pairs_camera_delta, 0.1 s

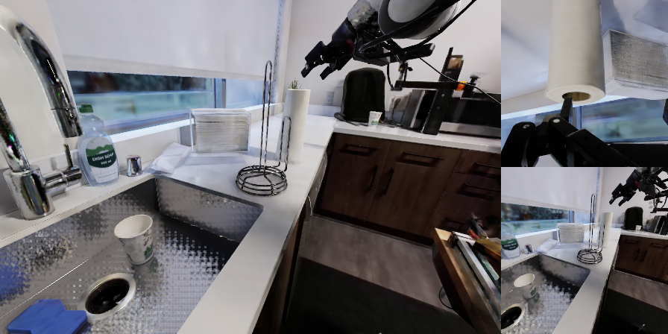R 196 -287 638, -45 39 81, -83 17 -54, 87. Camera 299, 4 -92 -39

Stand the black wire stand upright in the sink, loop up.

position x=-15 y=-5 z=-28 rotation rx=-2.5 ry=+1.7 rz=-1.6 grip=+1
